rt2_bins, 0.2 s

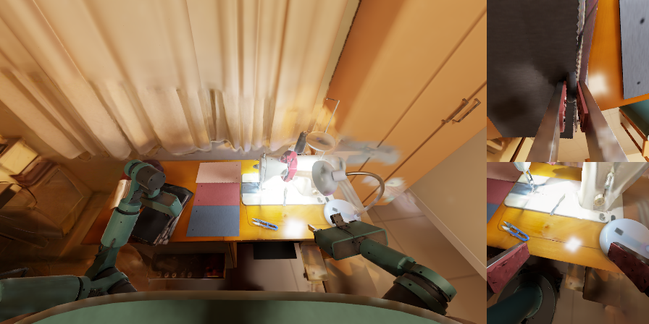R 388 -267 128, 65 16 -74, 23 -97 -1, 86. L 459 299 45, 0 0 -100, -34 -94 0, 9. Base. Camera 161 -2 670, 69 1 -73, 1 -100 0

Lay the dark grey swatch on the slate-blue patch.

0 128 128 128 128 128 128 0 129 132 145 129 128 128 255 128 128 128
